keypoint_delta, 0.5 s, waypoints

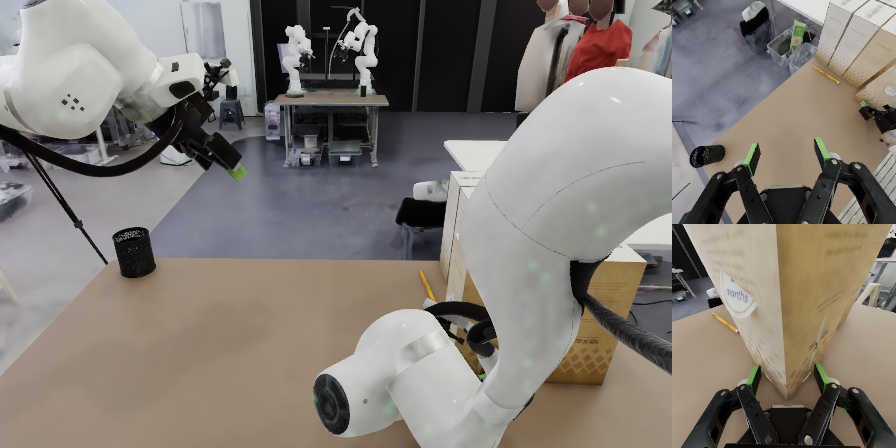R 224 550 573, 67 41 62, 68 0 -74, 81. L -193 246 720, 39 78 48, 78 0 -63, 81. Camera 580, 0 43 90, 100 0 0

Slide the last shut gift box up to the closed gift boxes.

R560501506489499504496500511 L500500500
